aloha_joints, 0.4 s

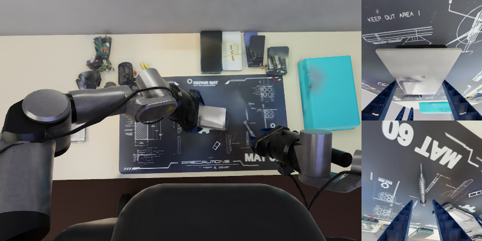R joints -51 -83 98 -123 160 -34 -25, 269 -258 52, 30 17 -94, -48 88 0, 36. L joints -69 26 -89 -74 -92 -37 129, 332 -78 29, -5 -45 -89, 100 -10 0, 79. Camera 163 -6 898, 17 0 -98, 0 -100 0
[-1.197, 0.447, -1.547, -1.287, -1.604, -0.643, 2.246, 0.79, -0.890, -1.451, 1.706, -2.142, 2.789, -0.588, -0.438, 0.36]

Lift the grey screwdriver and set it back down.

[-1.185, 0.375, -1.540, -1.189, -1.584, -0.643, 2.291, 0.72, -0.890, -1.451, 1.706, -2.142, 2.789, -0.588, -0.438, 0.36]
